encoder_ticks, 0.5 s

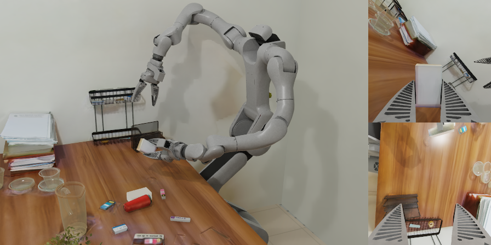R joints 60 -58 -149 -127 29 -41 46, 523 -272 317, 33 -3 -94, 93 19 32, 118. L joints 76 28 14 -84 -59 41 -35, 574 5 171, 47 -86 -21, -48 -45 75, 60. Camera 1005 1686 932, -32 -88 -34, -94 34 0
2731,1393,350,605,2383,1585,2568,118,2908,2368,2209,1087,1377,2512,1646,60

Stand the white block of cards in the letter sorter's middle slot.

2502,1360,485,523,2381,1603,2315,119,2908,2368,2209,1087,1377,2512,1646,55
